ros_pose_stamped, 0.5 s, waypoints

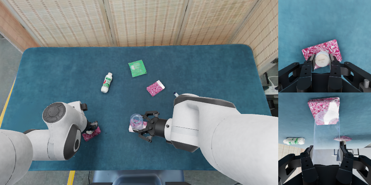R 367 -13 96, 27 82 -50, -95 31 0, 52. L 350 229 40, 0 -1 -100, 24 -97 1, 29. Camera 213 -37 843, 38 2 -92, -1 -100 -3
right_pose: {position: {x: 0.3667, y: -0.0126, z: 0.0957}, orientation: {x: -0.509, y: 0.701, z: 0.294, w: 0.404}}
right_gripper: {position: 0.0525}
left_pose: {position: {x: 0.3500, y: 0.2289, z: 0.0395}, orientation: {x: 0.993, y: 0.120, z: 0.001, w: 0.004}}
left_gripper: {position: 0.0292}

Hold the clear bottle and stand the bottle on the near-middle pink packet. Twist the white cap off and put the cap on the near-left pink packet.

right_pose: {position: {x: 0.3695, y: -0.0122, z: 0.0938}, orientation: {x: -0.506, y: 0.702, z: 0.294, w: 0.405}}
right_gripper: {position: 0.0850}
left_pose: {position: {x: 0.3472, y: 0.2291, z: 0.0320}, orientation: {x: 0.993, y: 0.115, z: -0.002, w: -0.002}}
left_gripper: {position: 0.0622}
